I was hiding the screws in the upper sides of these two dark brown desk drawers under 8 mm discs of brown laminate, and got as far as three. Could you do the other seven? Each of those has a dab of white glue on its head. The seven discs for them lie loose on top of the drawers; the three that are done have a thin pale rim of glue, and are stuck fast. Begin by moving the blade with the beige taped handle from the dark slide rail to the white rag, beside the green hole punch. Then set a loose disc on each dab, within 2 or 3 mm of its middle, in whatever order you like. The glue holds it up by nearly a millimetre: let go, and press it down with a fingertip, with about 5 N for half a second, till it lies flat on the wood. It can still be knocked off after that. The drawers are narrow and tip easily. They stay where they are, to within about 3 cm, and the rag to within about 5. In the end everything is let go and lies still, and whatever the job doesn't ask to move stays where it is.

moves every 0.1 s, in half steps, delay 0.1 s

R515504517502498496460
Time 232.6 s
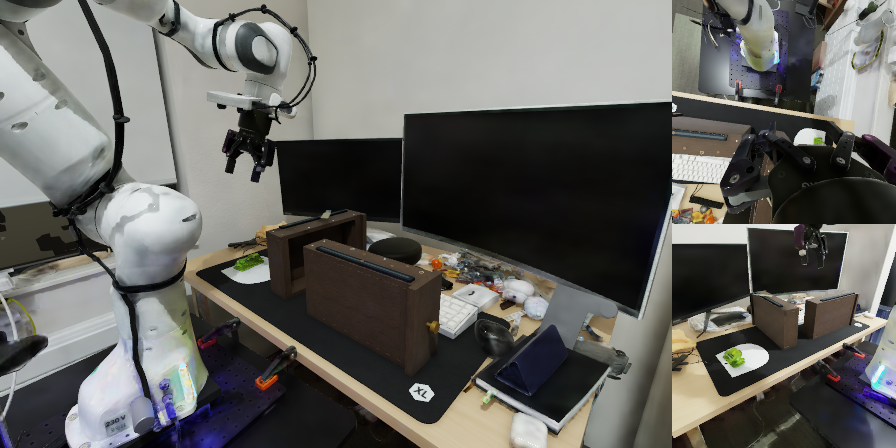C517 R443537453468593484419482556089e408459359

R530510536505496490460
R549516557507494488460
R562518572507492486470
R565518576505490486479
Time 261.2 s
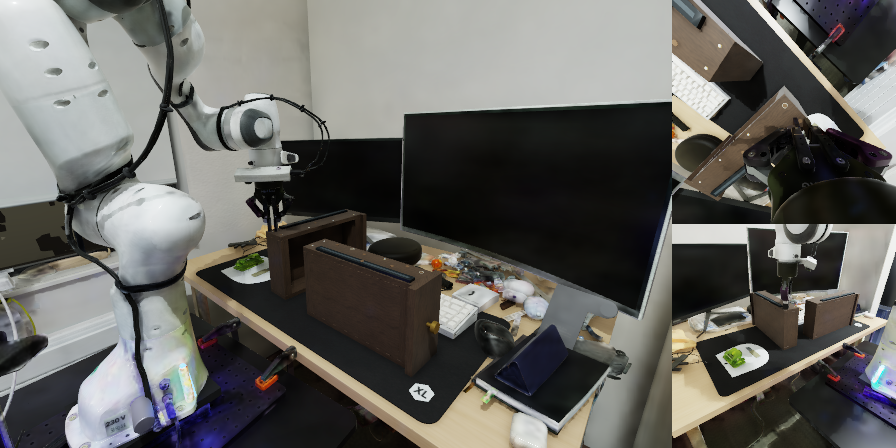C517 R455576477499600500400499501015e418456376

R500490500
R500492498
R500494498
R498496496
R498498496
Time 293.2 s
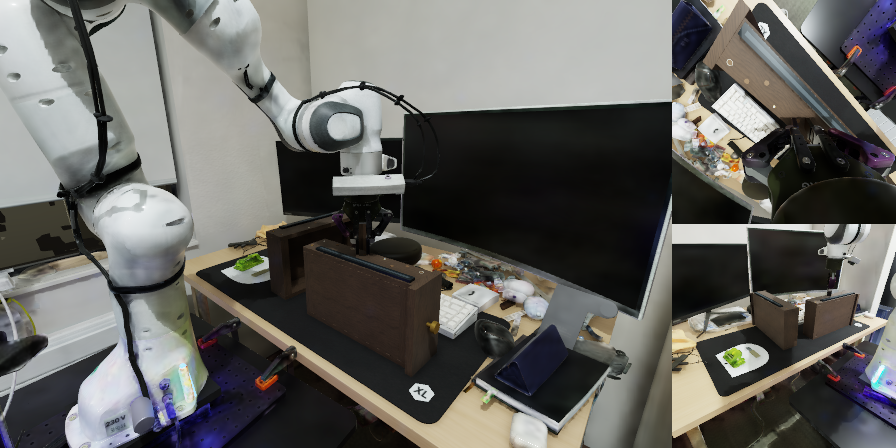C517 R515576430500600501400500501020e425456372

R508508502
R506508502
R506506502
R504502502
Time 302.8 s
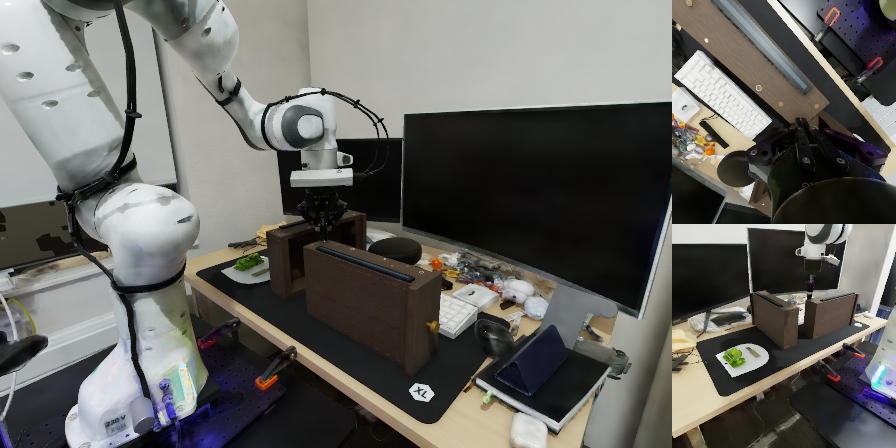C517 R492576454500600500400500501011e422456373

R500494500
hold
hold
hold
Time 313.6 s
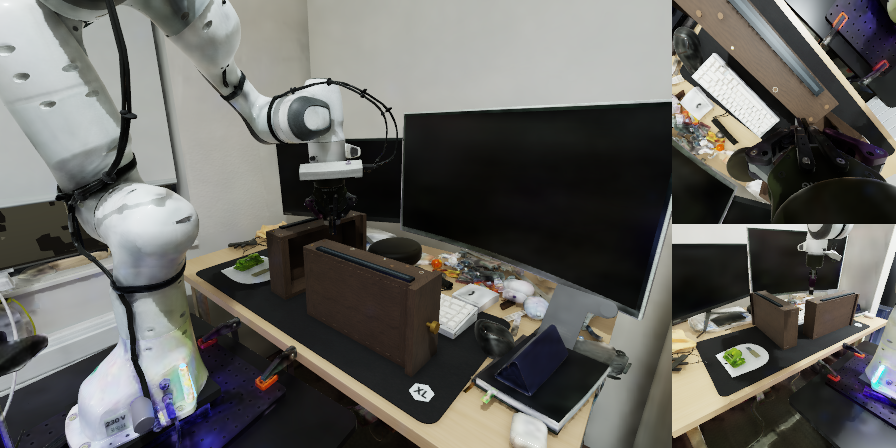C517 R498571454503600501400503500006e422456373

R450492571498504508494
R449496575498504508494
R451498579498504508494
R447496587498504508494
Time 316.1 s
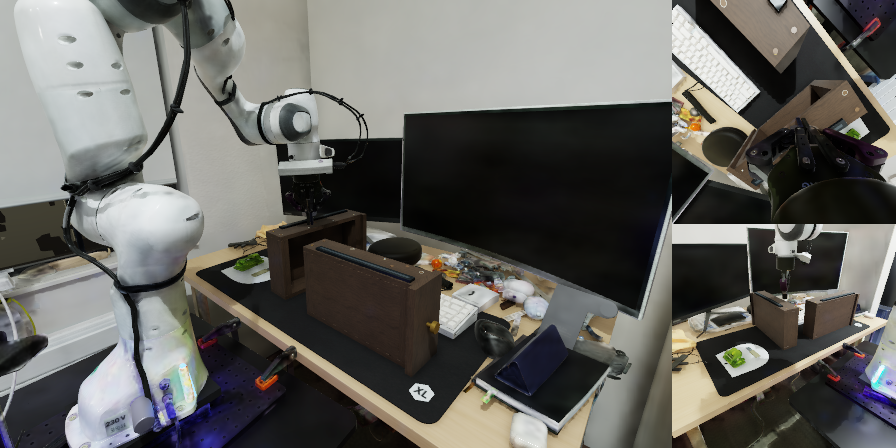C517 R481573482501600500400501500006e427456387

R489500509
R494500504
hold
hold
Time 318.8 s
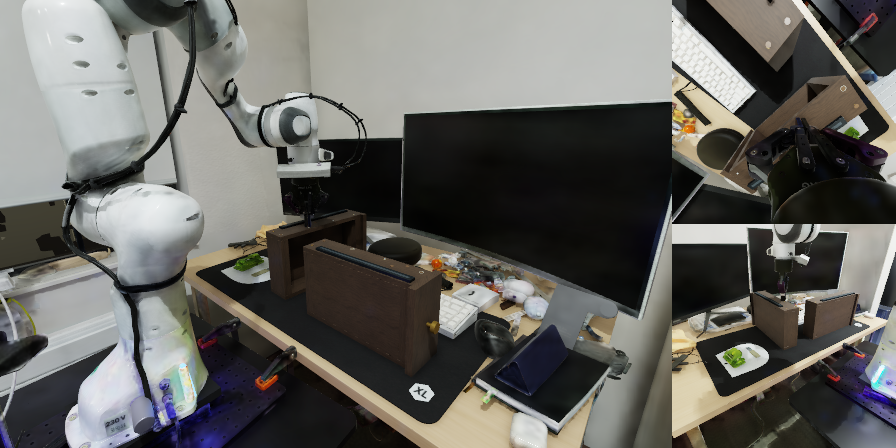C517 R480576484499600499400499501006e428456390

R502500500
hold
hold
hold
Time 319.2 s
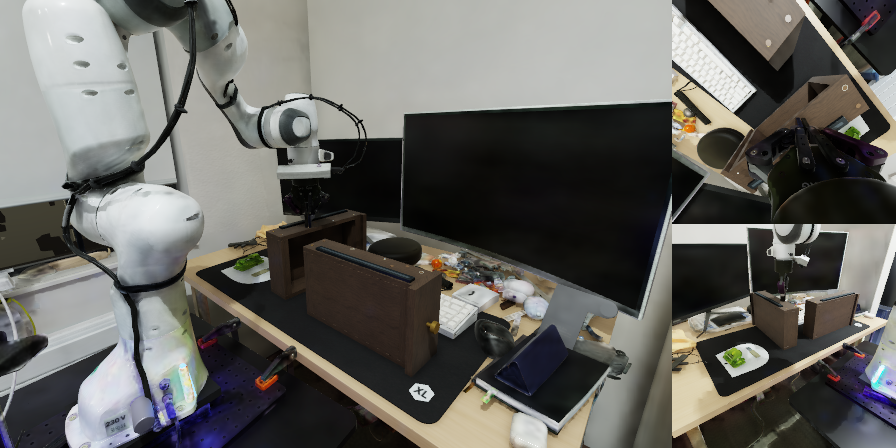C517 R480576484500600500400500501006e428457390

R502498498
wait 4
R502494498500500500514
R502490498500500500509
R502490498500500500508
R500490500
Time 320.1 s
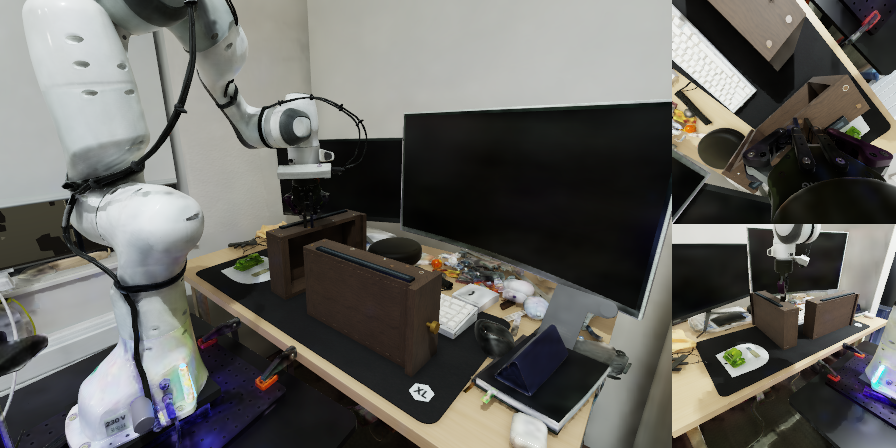C517 R480576484500600500400500502016e428456390

R500490500
R500492500
R500492498
R500492498
R500492498
R498494498
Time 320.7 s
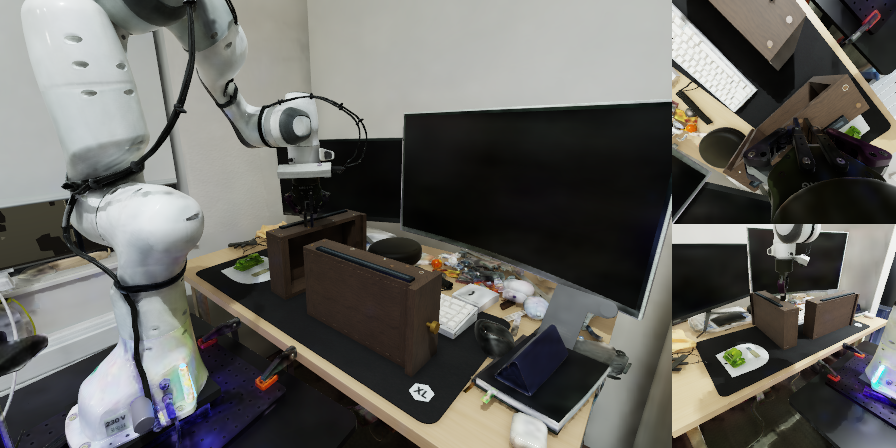C517 R480575484500600501400500502015e428456389

R498496498
hold
hold
hold
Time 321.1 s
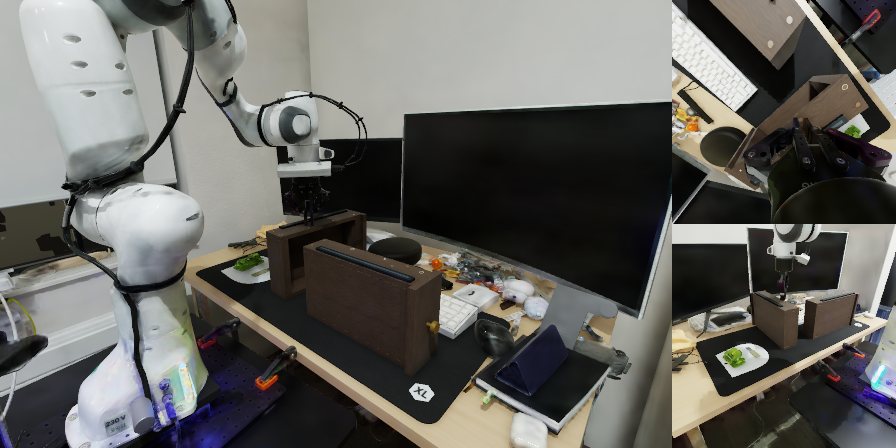C517 R480575484500600501400500502015e428456389

hold
hold
hold
hold
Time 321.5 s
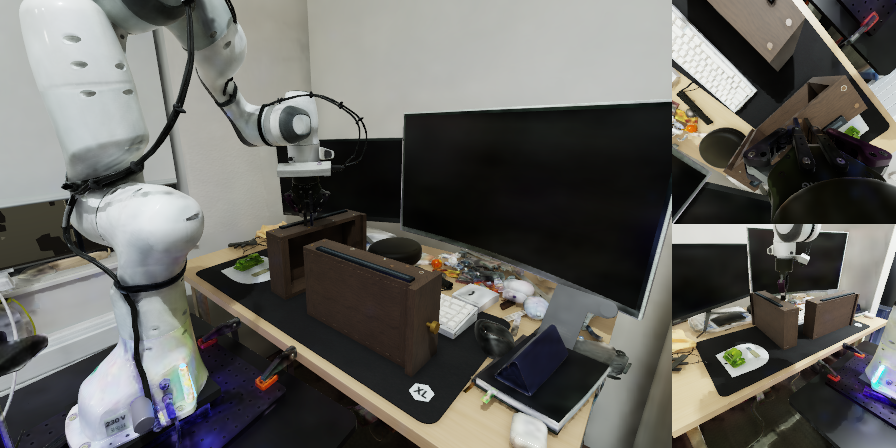C517 R480575484500600500400500502015e428456389

hold
hold
R500502500500500500485
R500502500500500500485
R500502500500500500489
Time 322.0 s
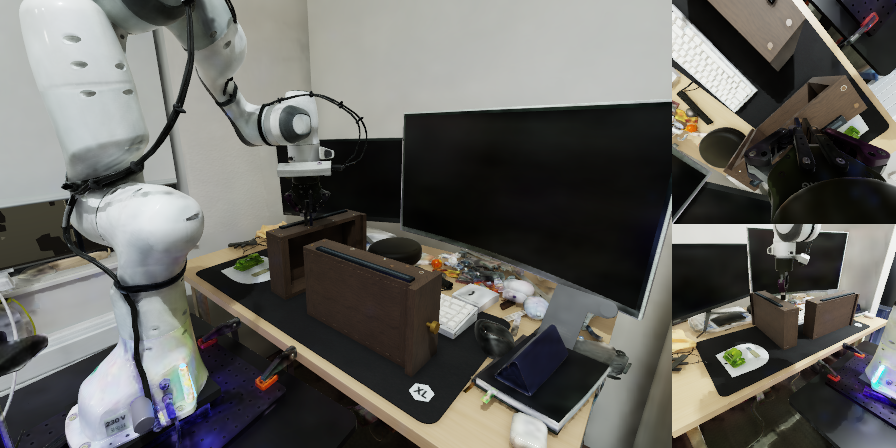C517 R480575484500600500400500501006e428456389

hold
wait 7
R500516500498500502500
R500532498
R500530498
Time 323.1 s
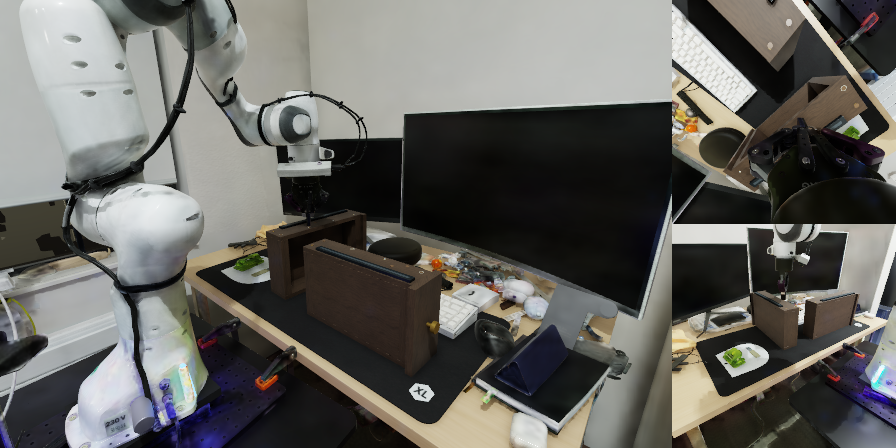C517 R480575483500600500400500501000e428456389

R502526500
R502520500
R502520500
R502520500
R502520500
R502504500
R502486500
R502474500
R502460500
R502456500502500500520
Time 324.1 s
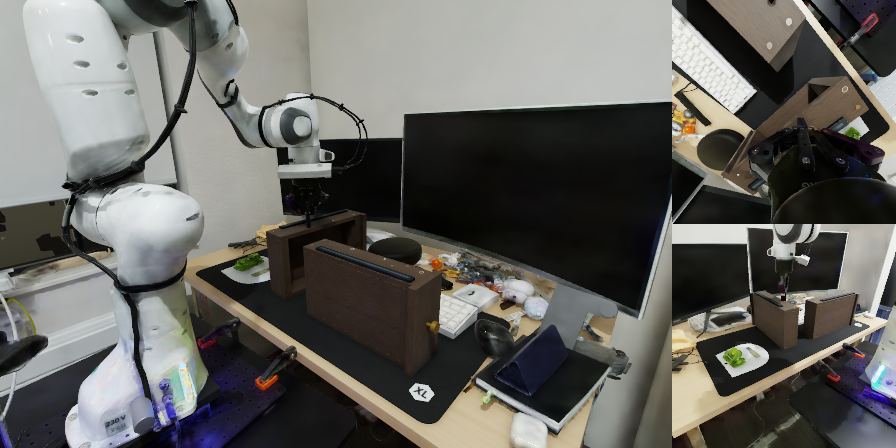C517 R480576483499600499400499501000e428457390

R500454500502500500520
R498460498502500500516
R498468496502500500507
R496472496
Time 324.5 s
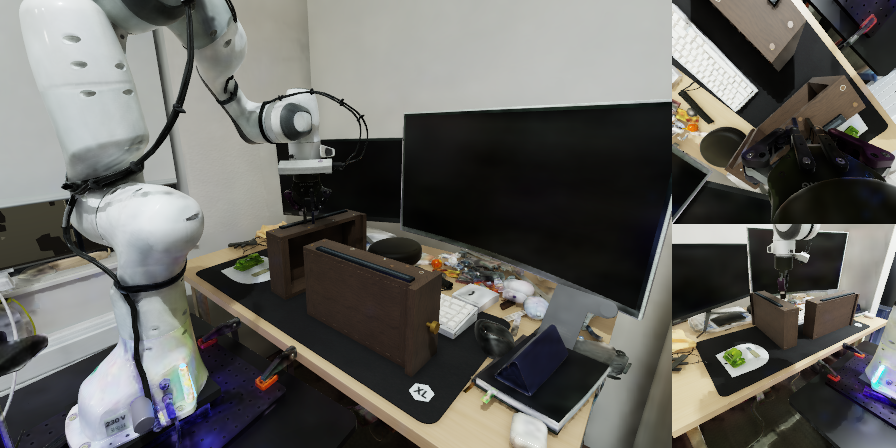C517 R481573484500600500400500501020e428456389

R496476496
R496478496
R496478496
R496478498
R498484498
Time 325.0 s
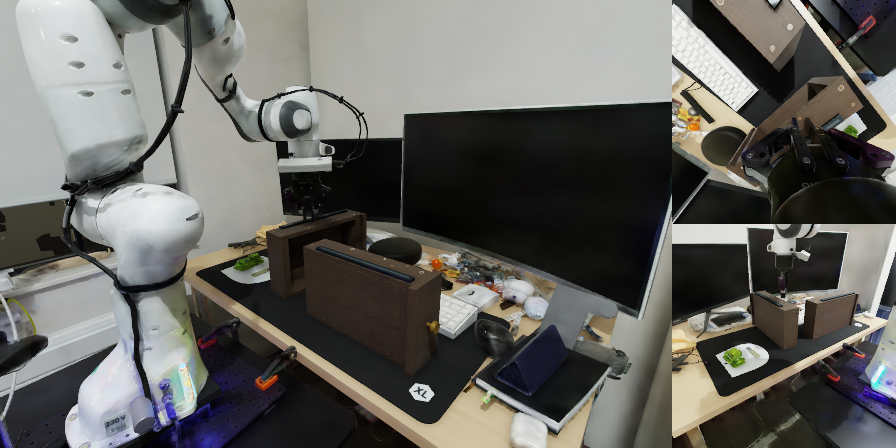C517 R480571483500600500400500501020e427456388

R498490500
hold
R500504502
R500506502
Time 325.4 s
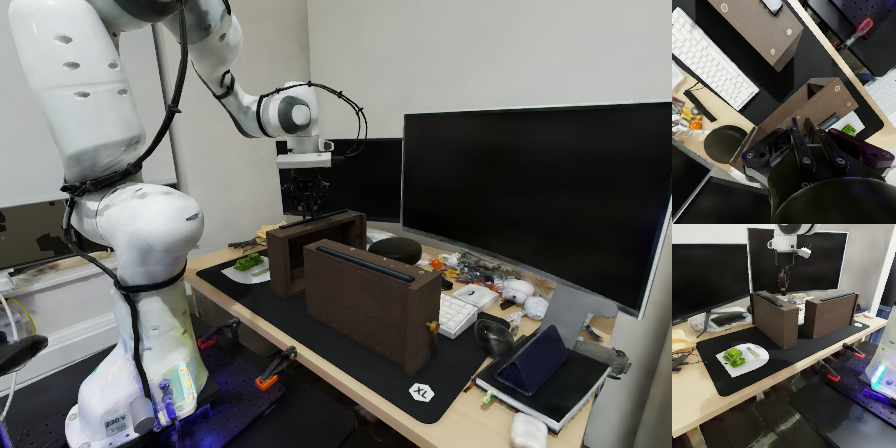C517 R480569483500600500400500501020e426456386

R500506502
R500506502
R500506502
R500506502
R500504502
R500504502
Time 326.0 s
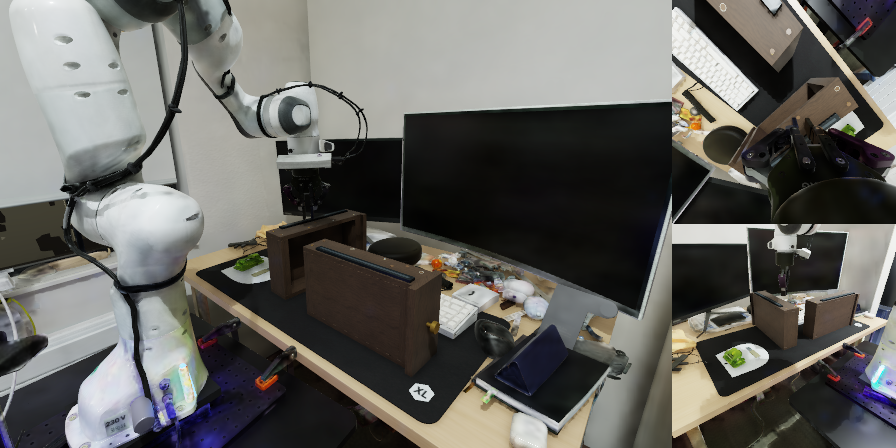C517 R480570483499600500400499501020e426456386

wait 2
R502498504
R502498504
R507498518500496500500
R512500531500492500500
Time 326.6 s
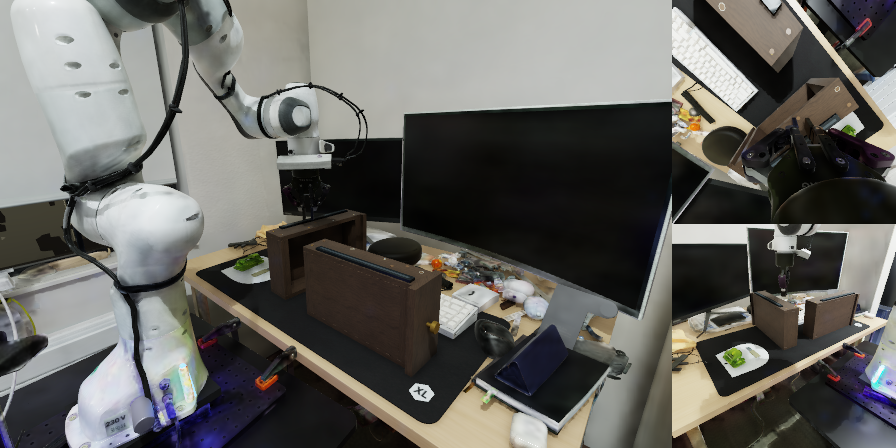C517 R480570483499600500400499501020e427456387

R515502543500490500500
R515506547500490500500
R513508545498492500500
R510508537498492500500
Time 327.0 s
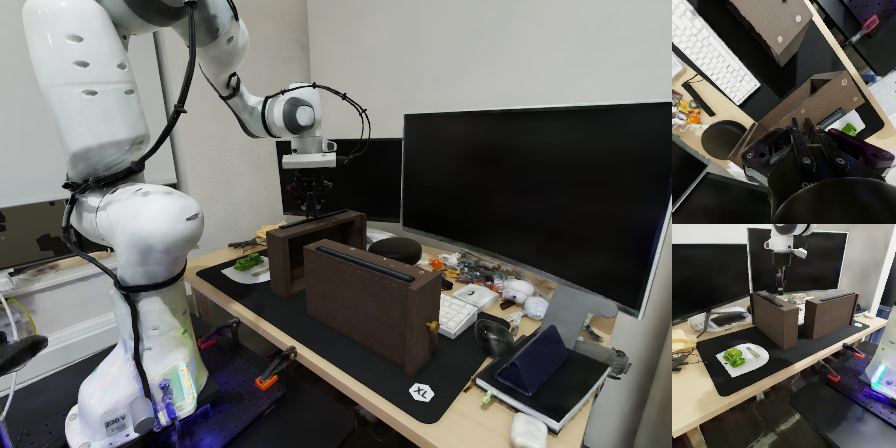C517 R482570487500600500400500497020e429457390

R506510530498492500500
R505510524498492500500
R503512522500492500500
R501508518500494500500
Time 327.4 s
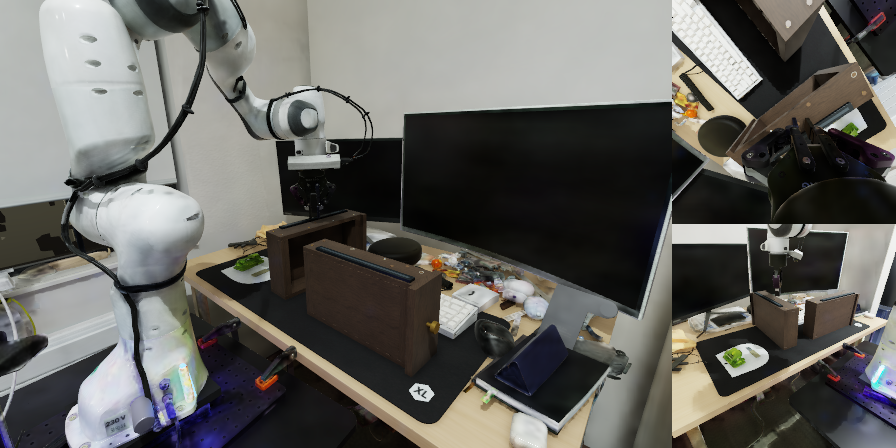C517 R484571491499600500400499493020e431458394

R499510516500492500500
R497510514500488498500
R497510512502486498500
R497510510502486498500
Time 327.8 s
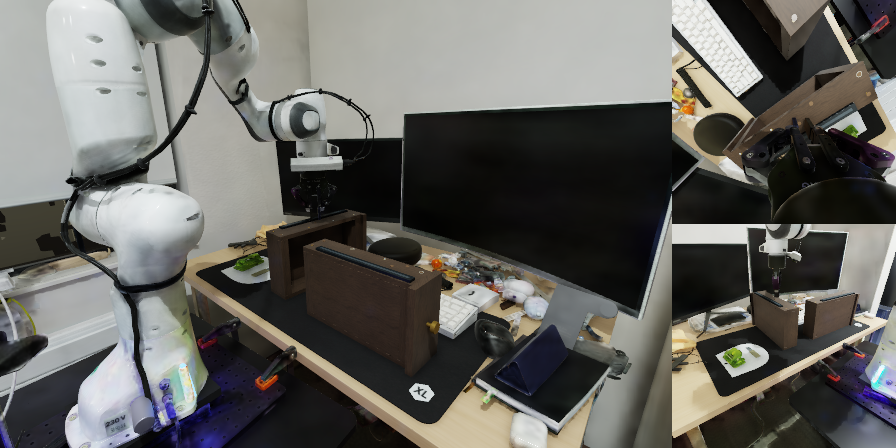C517 R484573492499600499401499489020e432458396

R499506510502490498500
R499504510502494498500
R499502510
R499502510
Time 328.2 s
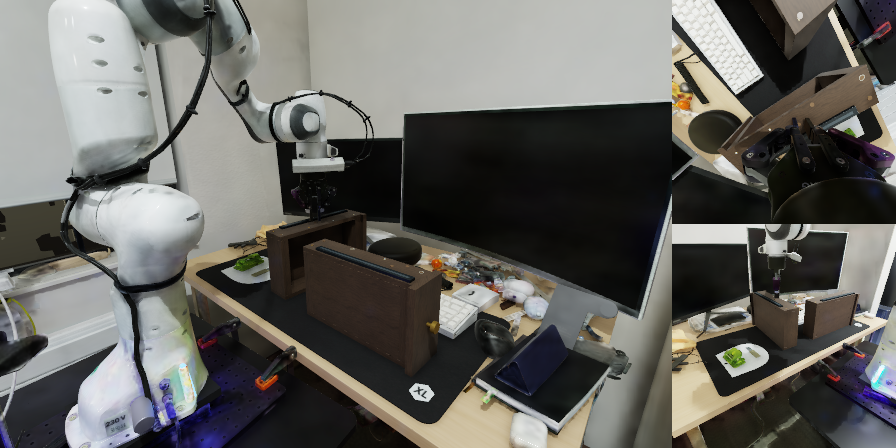C517 R484574492499600499401498484020e432458397

R499502512
R499502510
R498502506
hold
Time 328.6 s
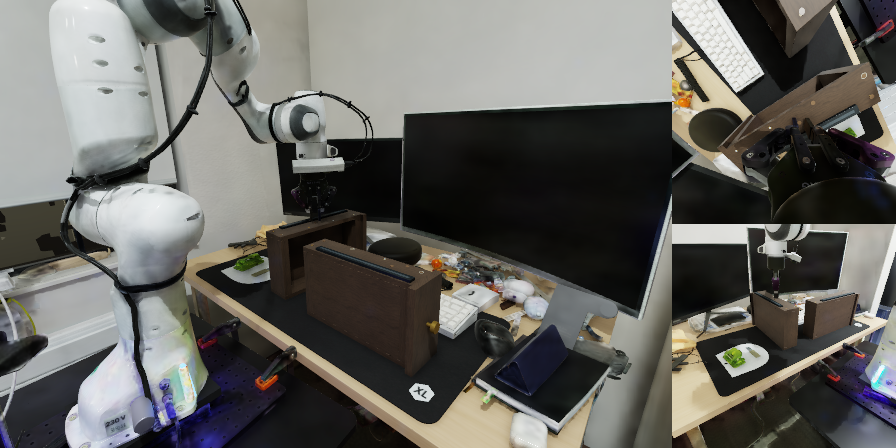C517 R484574493499600500401499484020e432458397

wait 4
R500506498
R500512498
R500516498
R500518498
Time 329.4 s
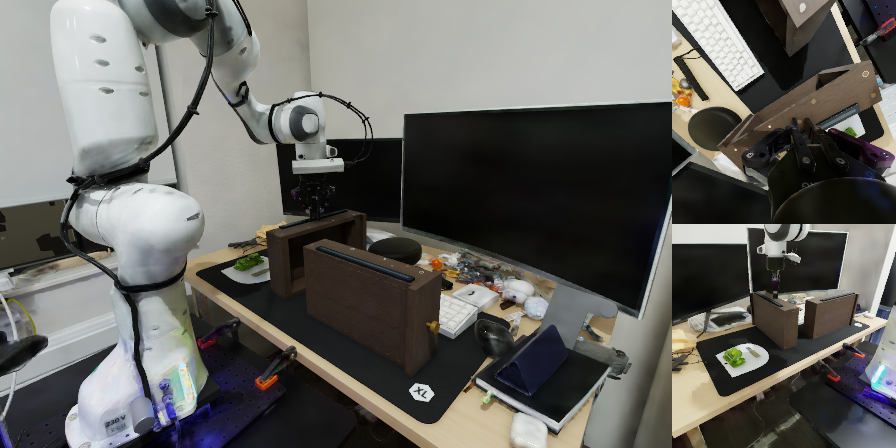C517 R484575494499600500401499483020e432458397

R500514496
R500510496
R498506494
R498502494
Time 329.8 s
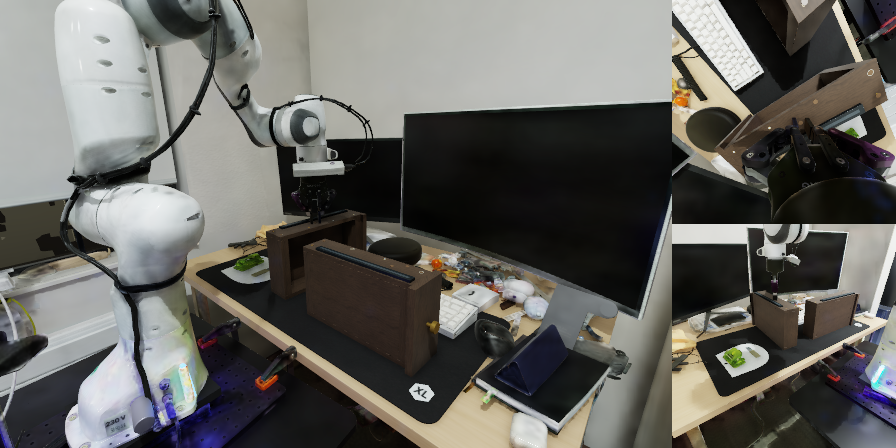C517 R484576494499600500401499483020e433459398

R498502494
R498502494
R498502494
R498502494
R498502494
R498502494
R498502494
R498502494
R498502494
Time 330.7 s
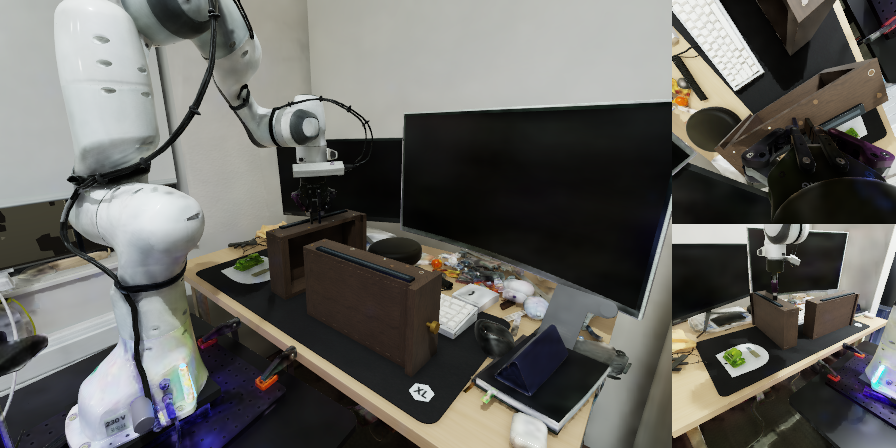C517 R484576494500600500401500483020e433459398

R498502494
R498502494
R500502496
R500502496
R500502496
R500502496
R500502496498500500480
R500502496498500500480
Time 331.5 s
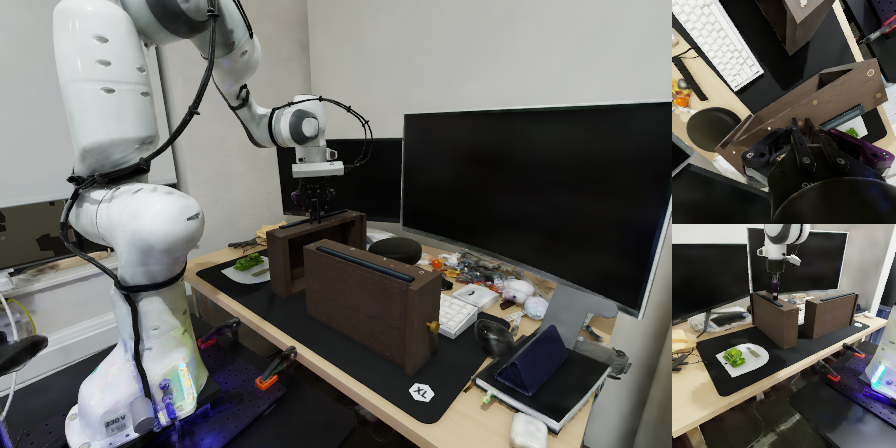C517 R484576494500600500401500484018e433459398

R500502496498500500484
R498502500500500500494
R498502500500500500494
R498502500500500502494
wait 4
R500490500
R500478500
R519464509500504502494
R541452519500508500494
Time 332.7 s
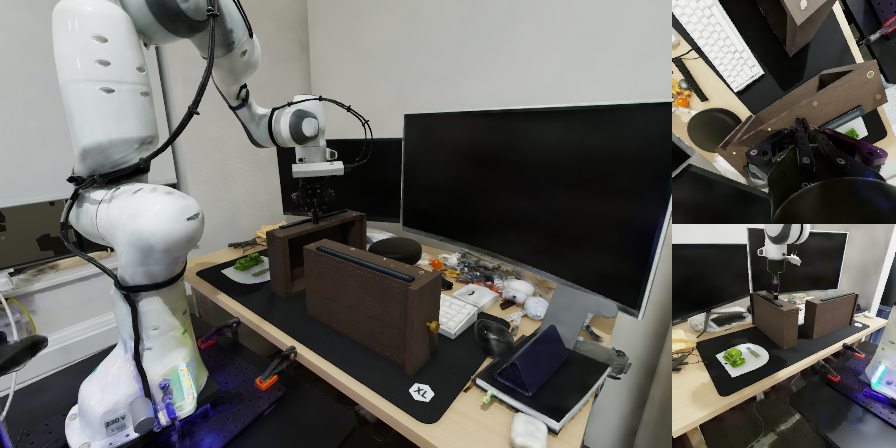C517 R484576493500600500401500484006e433458398

R556452530500510500494
R564458538502510500494
R562472540502508500494
R552482537500508500494
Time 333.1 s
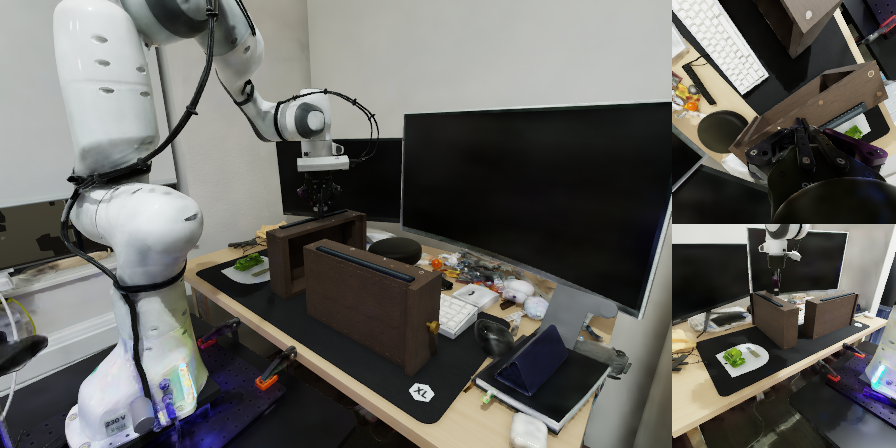C517 R489573494500600500401500488006e434459398

R544490535500508500494
R538492534500508500494
R536490532500508500494
R534488530502506500494
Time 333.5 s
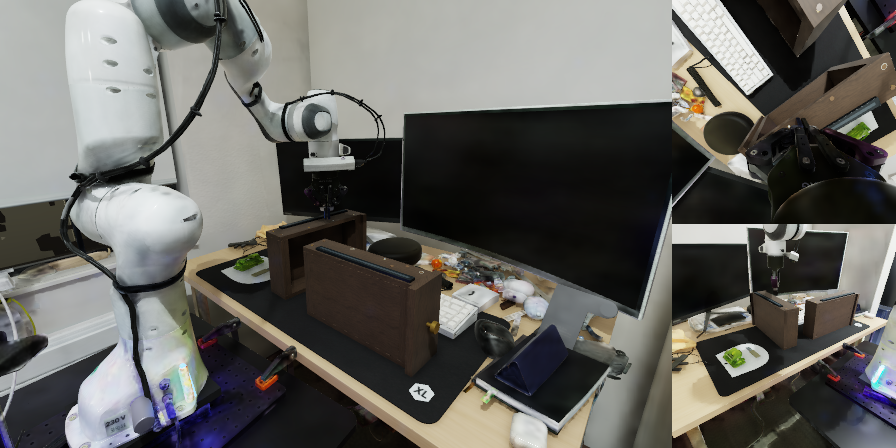C517 R493574495500600499400500492006e436460401

R530490526502508500494
R526494526502510500494
R522492525502512500494
R520492525502514500494
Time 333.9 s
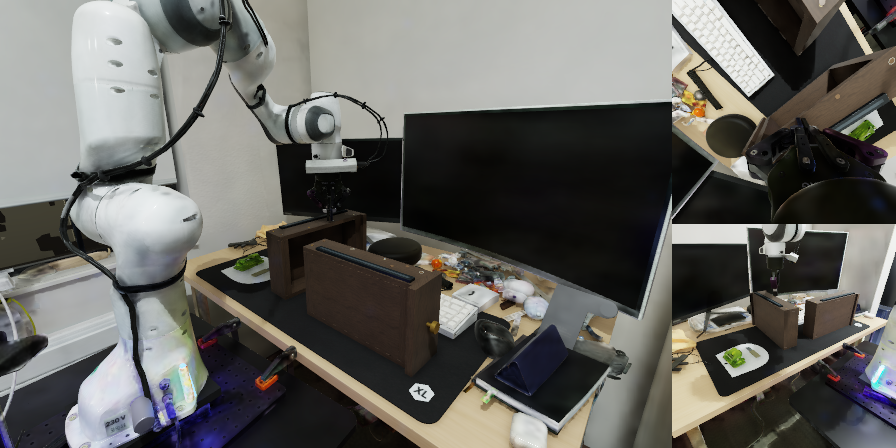C517 R495575496499600499400499496006e437461403

R520488525502510498494
R520484525504506498494
R520482525
R520480525
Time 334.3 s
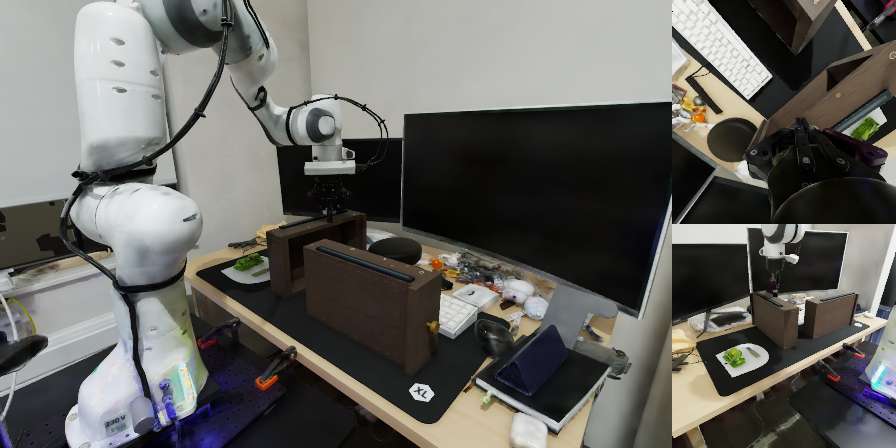C517 R495576496499600498400499500006e438461404

R520480525
R517484523
R509492517
R501498510
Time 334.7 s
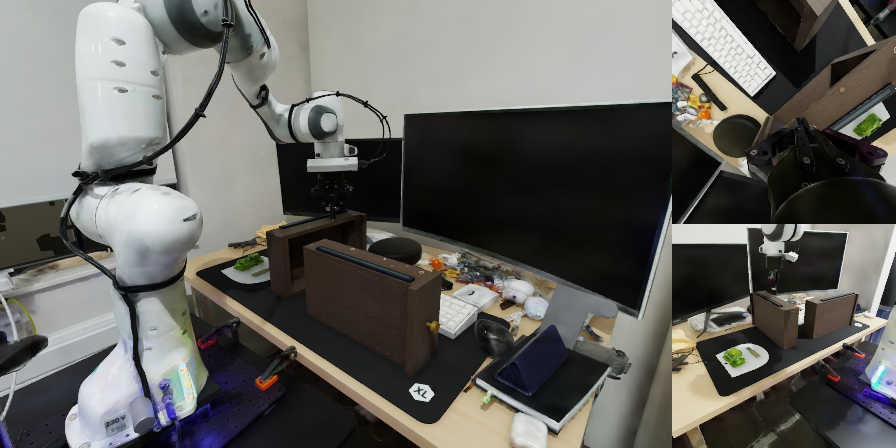C517 R498574498500600500400500501006e438461404

R498502504
R496502500
R496500498
R496498498
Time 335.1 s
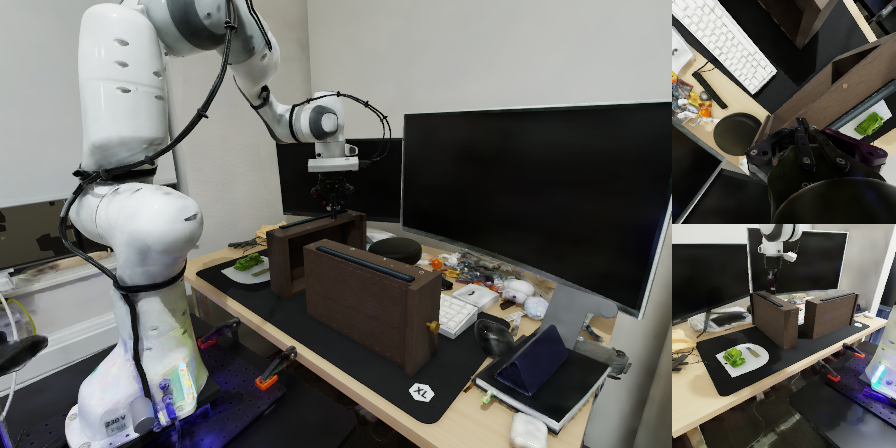C517 R498574499500600500400500501006e438462405

R496498498
R496498498
R496498498
R496498498
R498498498
R498496498
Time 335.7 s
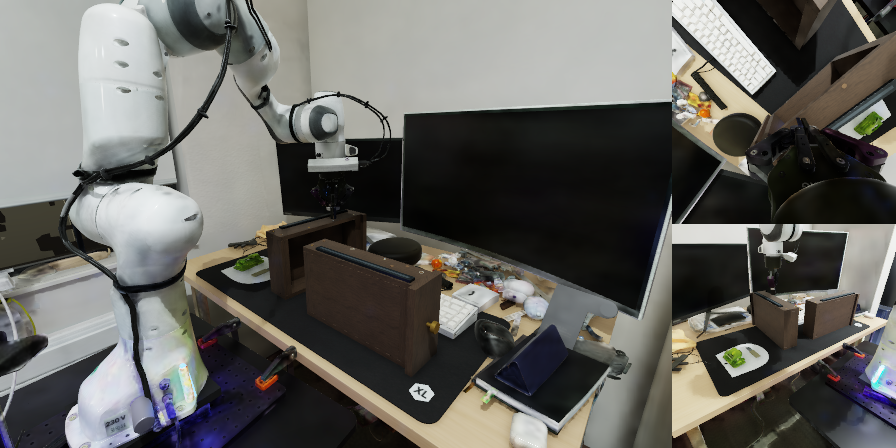C517 R498574499500600500400500501006e438462405

R498502498
R498508498
R498512498
R498512498
R498512498
R498512498
R498510498
R500510500
R500506500
R502504502
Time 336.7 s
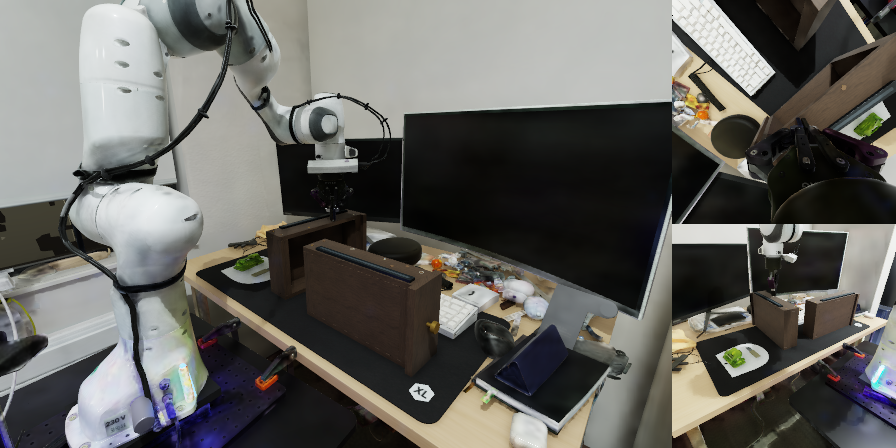C517 R497576499499600499400499501006e439462406

R502502504
R504500504
R502500504
hold
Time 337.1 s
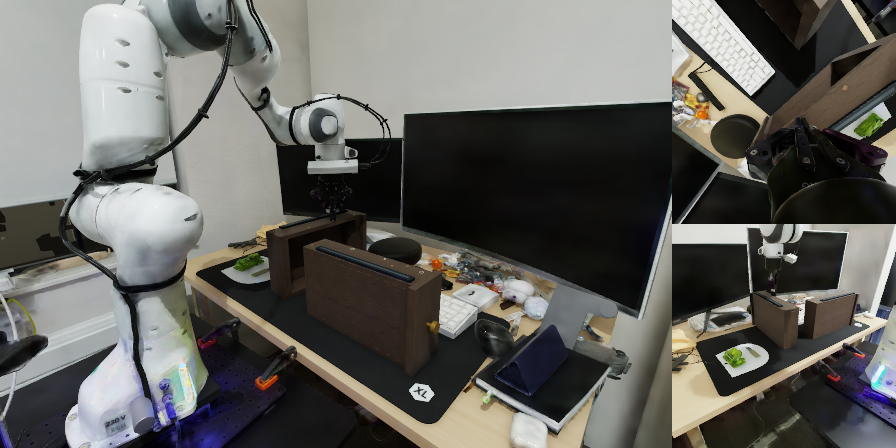C517 R497576499500600500400500501006e439462406

hold
hold
hold
R500494500500500500514
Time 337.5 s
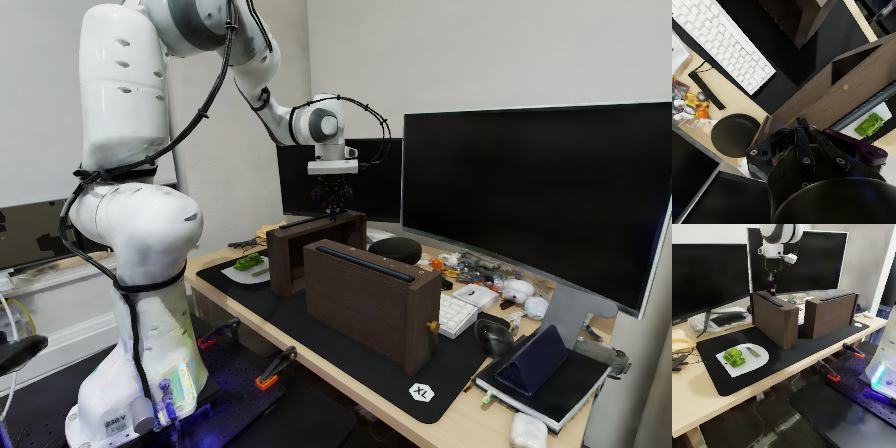C517 R497576499500600500400500501006e439462406

R500490500500500500509
R500490500500500500508
R500490500
R500490500
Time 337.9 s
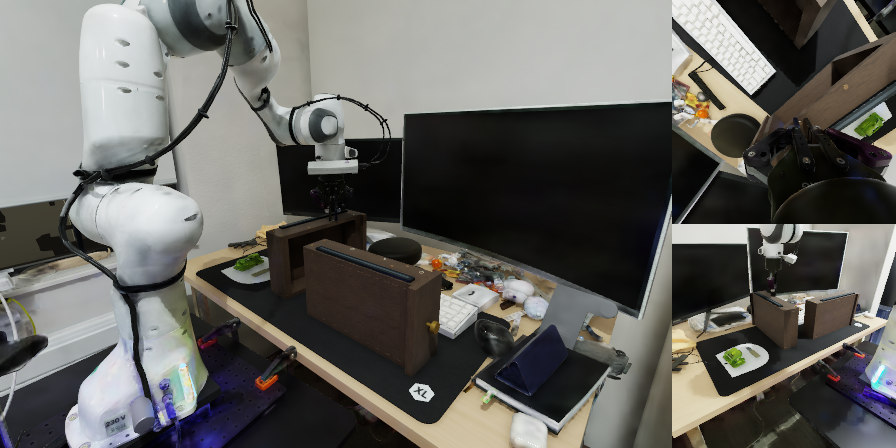C517 R497576499500600500400500501015e439462406

R500490500
R500490500
R500492500
R500494498
R498498498
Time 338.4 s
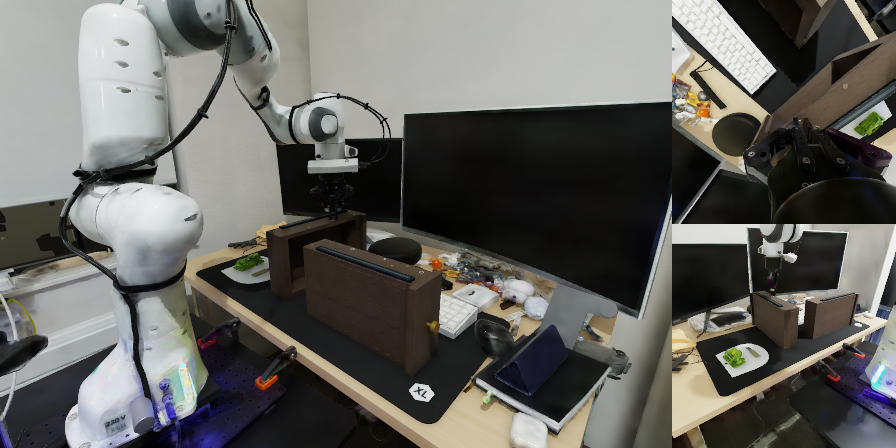C517 R498575499500600501400500501015e438462405

R498500496
hold
hold
hold
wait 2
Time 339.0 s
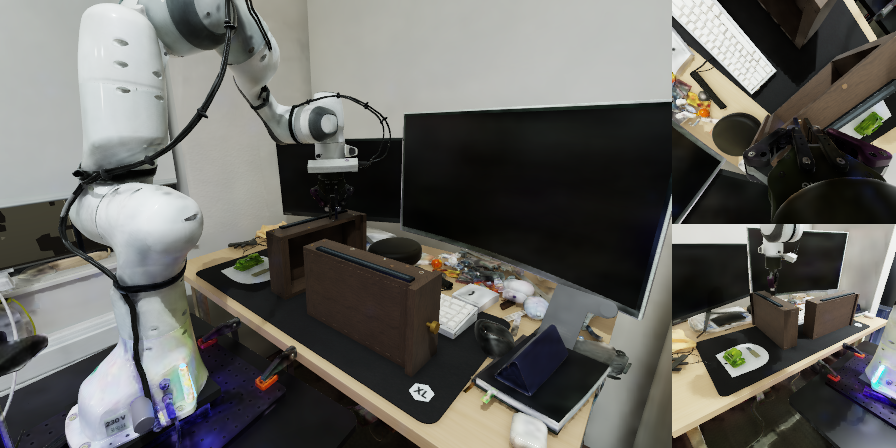C517 R498575499500600501400500501015e438462405

hold
hold
hold
hold
R502498500500500500485
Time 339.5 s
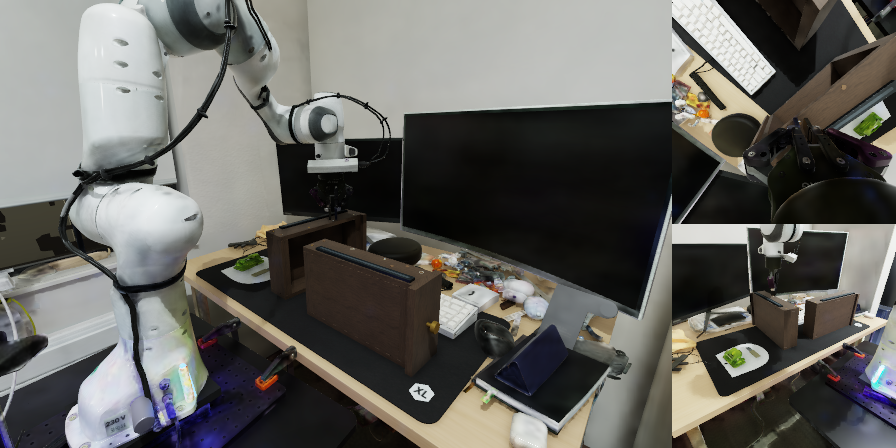C517 R497575499500600500400500501015e438462405

R502498500500500500485
R502498500500500500489
hold
hold
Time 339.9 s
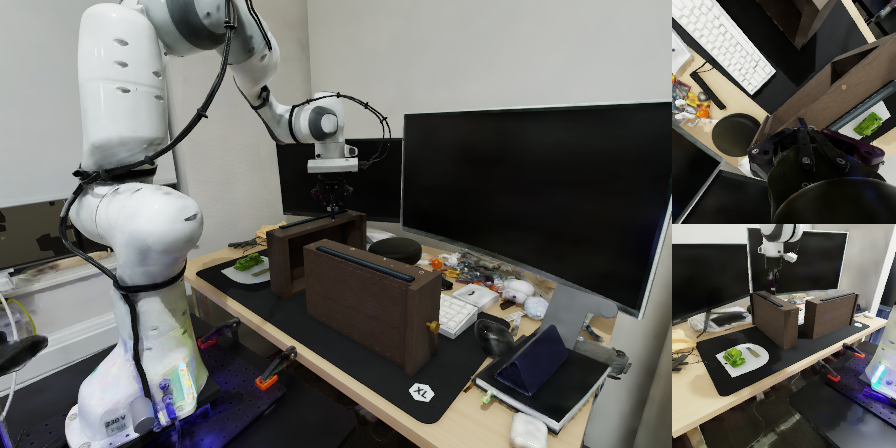C517 R497575499500600500400500501000e438462405

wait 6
R498516500498500502500
R498532498
R500532500
R500530500
R502522502
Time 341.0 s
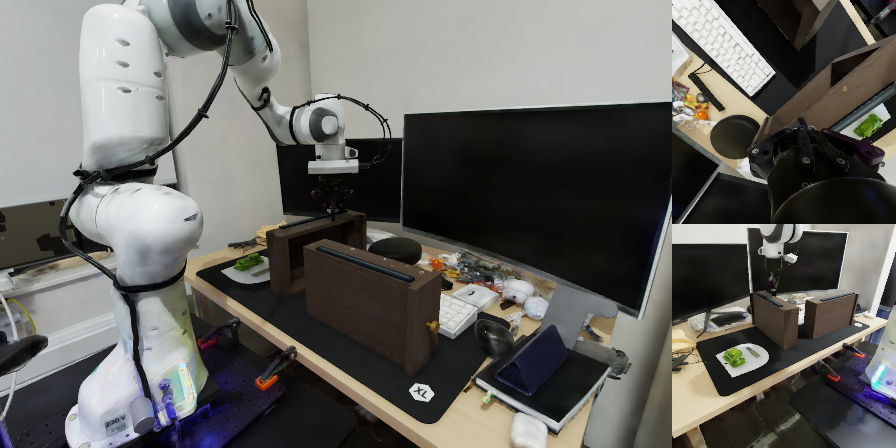C517 R497576498499600499400499501000e439462406

R502522502
R502522502
R502522502
R502504502
R502488502
R502474502
R502460502
R500456502500500498520
R498454500502500498520
R496460498500500498516
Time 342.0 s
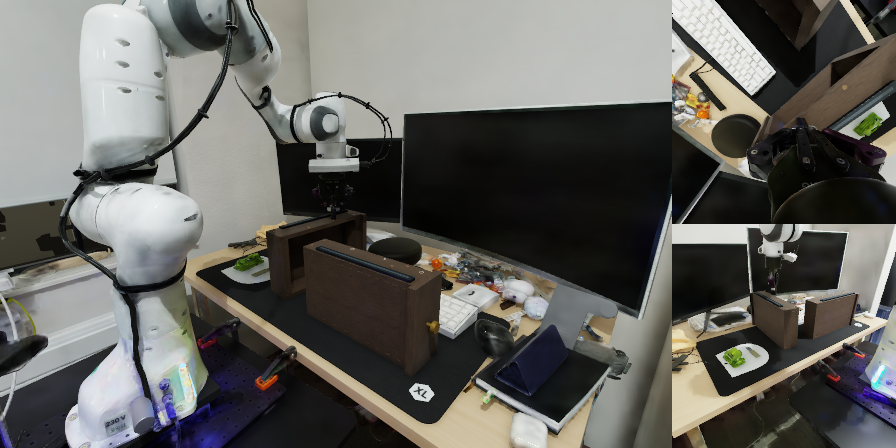C517 R498574499499600500400499501008e439462406

R496466496500500500507
R496472496
R496476496
R496476498
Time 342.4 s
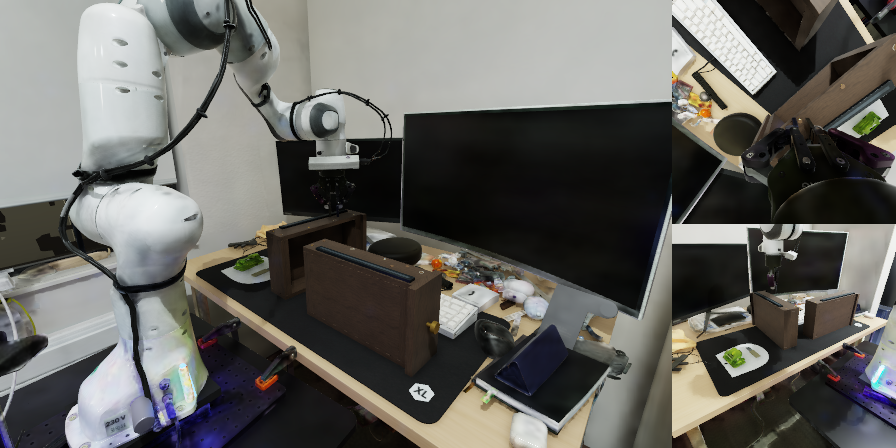C517 R498573499499600500400499501020e438462405

R496476498
R496478498
R496484498
R496492498
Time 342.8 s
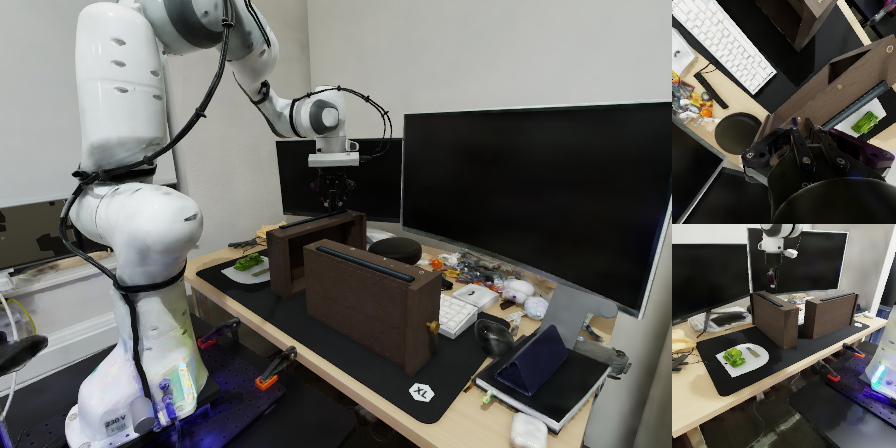C517 R498571499499600500400499501020e438461404

hold
hold
R500504500
R500504500
R500504500
R500504500
R500504500
R500504500
R500504500
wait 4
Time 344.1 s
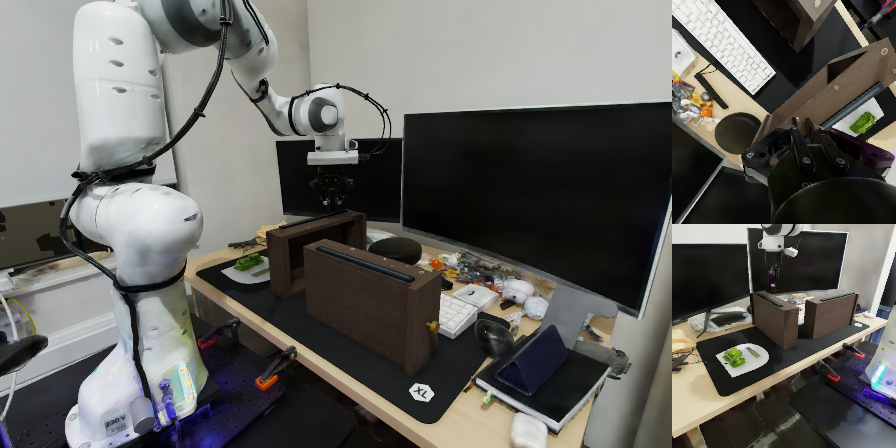C517 R497570498499600500400499501020e437461404

R502512506
R502520508
R501526510
R503526512
R505524514
R505522516
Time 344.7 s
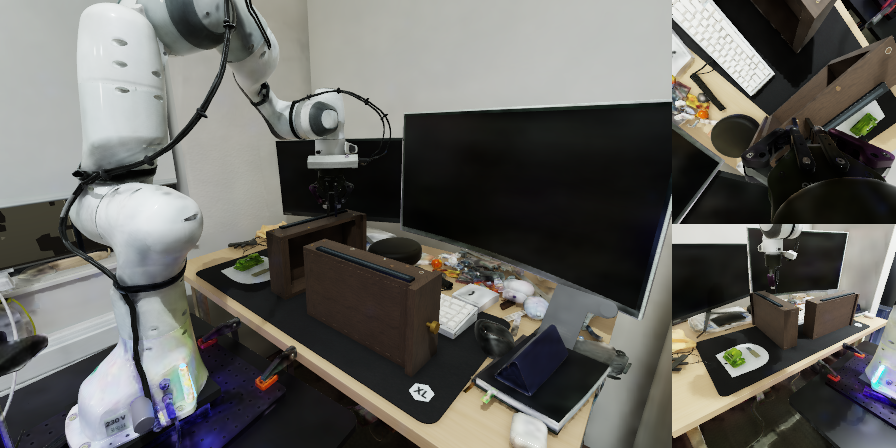C517 R497573498498600498400498500020e438462405

R505520516
R505520516
R505514514
R505508512
